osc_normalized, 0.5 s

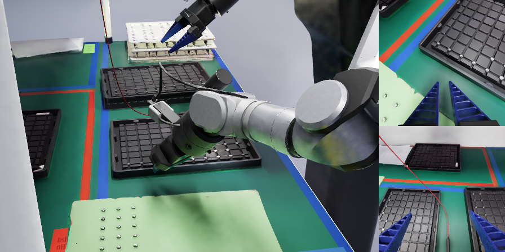R 328 -386 230, 81 11 -58, 12 -99 -2, 103. L 392 -27 47, 41 -58 -71, -81 -58 0, 20. Camera 467 914 616, -14 -89 -44, -99 15 0

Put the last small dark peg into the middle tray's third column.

[0.000, 0.000, 0.000, 0.000, 0.000, 0.000, -1.00, 0.234, 0.345, -0.069, 0.001, -0.007, 0.180, 0.60]
